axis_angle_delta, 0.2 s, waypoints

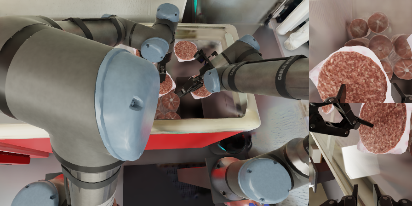R 345 -153 33, -32 72 -61, 25 -56 -79, 26. L 463 -76 -11, -18 1 -98, 98 -5 -18, 70. Camera 56 41 722, 35 -10 -93, -10 -99 7

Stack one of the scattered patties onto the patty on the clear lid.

right position: 0.0 0.1 0.0; rotation: -0.63 0.40 0.67 0.1
left position: 0.0 0.0 -0.3; rotation: 0.86 -0.07 0.51 0.3; gripper: 7.0
